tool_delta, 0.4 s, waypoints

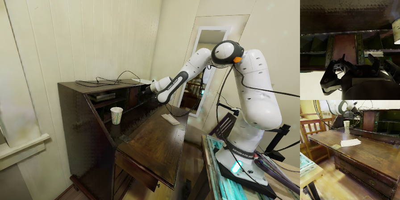R -63 262 835, -69 59 42, -51 0 -86, 88. Camera 435, 5 32 94, 99 -17 0

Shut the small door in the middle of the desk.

done
